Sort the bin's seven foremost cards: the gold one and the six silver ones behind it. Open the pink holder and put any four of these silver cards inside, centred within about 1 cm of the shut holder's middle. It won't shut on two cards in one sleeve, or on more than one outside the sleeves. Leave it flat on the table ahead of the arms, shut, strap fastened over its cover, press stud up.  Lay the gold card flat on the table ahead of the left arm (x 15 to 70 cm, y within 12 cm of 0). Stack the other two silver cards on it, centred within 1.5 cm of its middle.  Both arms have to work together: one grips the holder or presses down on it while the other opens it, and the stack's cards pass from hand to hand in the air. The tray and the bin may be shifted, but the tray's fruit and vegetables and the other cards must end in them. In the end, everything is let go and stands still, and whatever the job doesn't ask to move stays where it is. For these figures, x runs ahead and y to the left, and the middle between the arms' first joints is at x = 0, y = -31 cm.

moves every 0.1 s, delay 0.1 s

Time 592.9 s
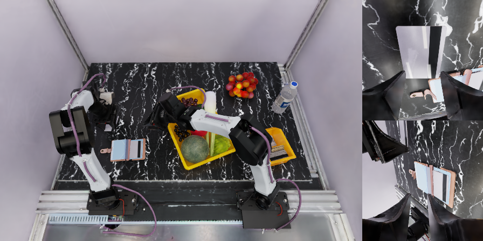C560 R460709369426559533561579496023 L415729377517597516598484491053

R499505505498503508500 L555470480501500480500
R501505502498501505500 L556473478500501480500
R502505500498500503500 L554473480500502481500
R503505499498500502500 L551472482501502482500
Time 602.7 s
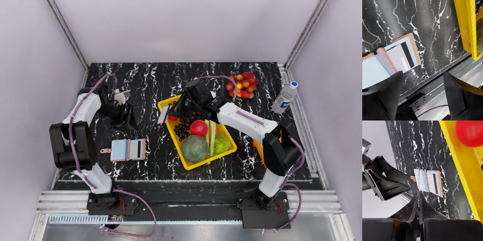C560 R488694376437563545564575485000 L445712364555583509583446486059

R583489500492513481500 L463515491505515516479
R581485498493513482500 L459518490505516519487
R581487494492513482500 L457521488503516520479
R580490491492514483500 L456523485502516521486
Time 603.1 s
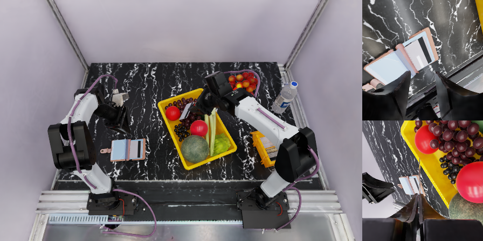C560 R511691378453575547571564470000 L438715363548587509585456472035

R581496486490514483500 L455525483500516521478
R581501483490515483500 L455525483500516521487
R581505479489516484500 L456525486501517521480
R581508476488517484500 L458525488501517521487
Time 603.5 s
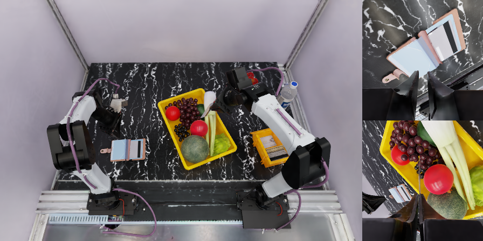C560 R534689377471583548572552454000 L428721360535594504586470459010

R581513472487518485500 L466526491500512517493
R582519468484519485500 L473527494500507512500
R570521469484517487500 L480526496500503509500
R557519471485514489500 L485525496499501507500
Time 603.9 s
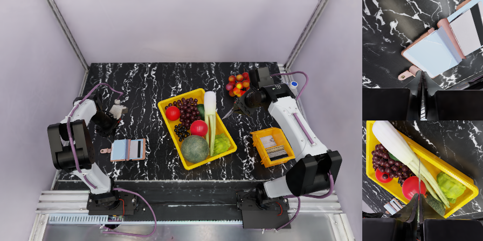C560 R557689374489588546565542437000 L421728358525597502584480449000

R546516473487512491500 L488517497500501506500
R543514474488511492500 L489510498500500505500
R543512475488512493500 L490505497499500505500
R543512475488513493500 L491504496499500505500
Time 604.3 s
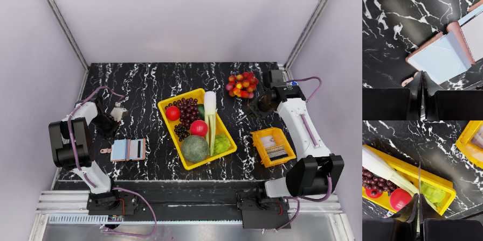C560 R570692371500592540557533425000 L420732358524597503584481448000

R543512475487513493500 L491504494498500505500
R542513474487513494500 L491504494498500504500
R541513474486514494500 L492503494498500504500
R540514474486514495500 L494502495498500503500
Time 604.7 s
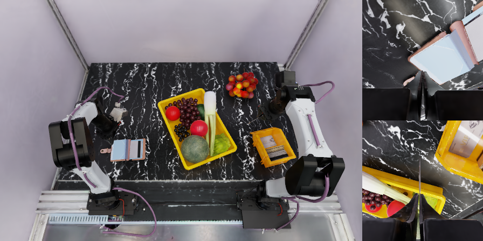C560 R582694368508593535547527416000 L419732358521598503584483448000

R539515474485514496500 L497501497
R539516475484514496500
R535522479480513496500
R530526484477512495500
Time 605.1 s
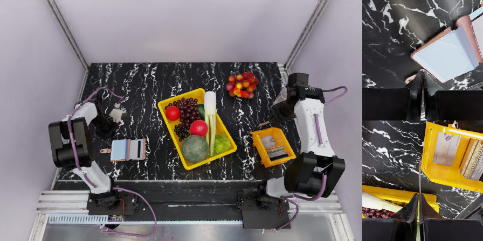C560 R593696365515595527535520408000 L418733357519598502584485448000

R520527491476509495500
R513523497477506494500
R508518497480505494500
R504516497481503493500
